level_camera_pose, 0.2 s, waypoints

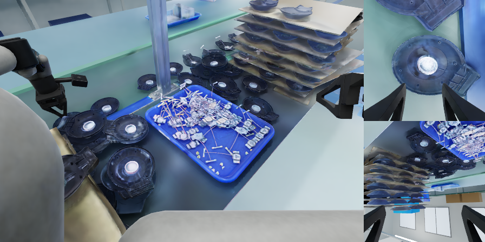R 302 204 261, -5 63 77, -100 -4 -3, 89. L -398 408 444, 1 100 0, 49 -1 -87, 42. Base. Camera 466, 0 72 70, 100 0 0
R575551315495563577400496497089 L401602361501600500549499413042 B500500500

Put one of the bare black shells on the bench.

L401606361500600500551500414042
